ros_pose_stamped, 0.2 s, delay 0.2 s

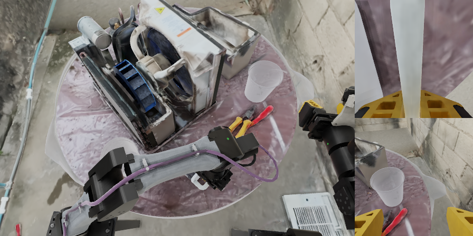R 317 -329 283, 94 -10 -32, -10 -99 0, 59. L 168 -85 46, -17 1 -98, -62 -78 10, 9. Camera 49 -21 736, 43 8 -90, 8 -100 -5
right_pose: {position: {x: 0.3169, y: -0.3289, z: 0.2830}, orientation: {x: 0.813, y: -0.040, z: 0.580, w: 0.030}}
right_gripper: {position: 0.0586}
left_pose: {position: {x: 0.1677, y: -0.0845, z: 0.0461}, orientation: {x: 0.939, y: -0.333, z: -0.083, w: 0.025}}
left_gripper: {position: 0.0087}

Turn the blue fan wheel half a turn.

right_gripper: {position: 0.0585}
left_pose: {position: {x: 0.1601, y: -0.0756, z: 0.0419}, orientation: {x: 0.938, y: -0.330, z: -0.105, w: 0.006}}
left_gripper: {position: 0.0000}
